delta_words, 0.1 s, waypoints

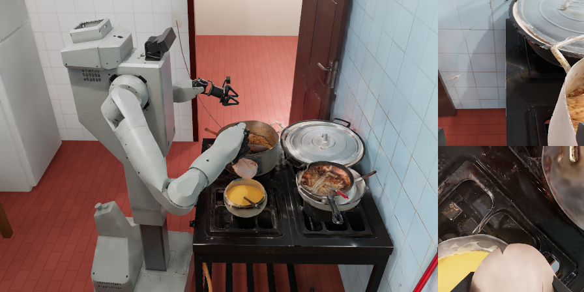R 75 1117 1509, -8 95 32, 71 -17 68, 45. L 98 1059 2007, 93 37 -2, -2 0 -100, 89. Camera 1320, 0 56 83, 100 0 0

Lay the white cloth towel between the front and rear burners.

R right 119 up 3 away 18 tipaway 5 cw 29 tipleft 2 close 11 L right 0 cw 1 tipright 1
